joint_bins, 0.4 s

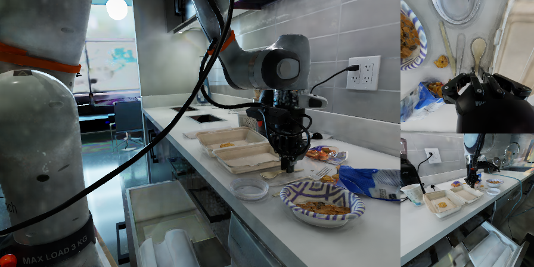R joints -3 16 -1 -123 0 140 9, 569 -44 20, 0 0 -100, 23 97 0, 17. Camera -12 -450 292, 56 79 -24, 81 -58 -4

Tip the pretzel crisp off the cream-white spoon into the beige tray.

128 118 128 130 128 116 128 52
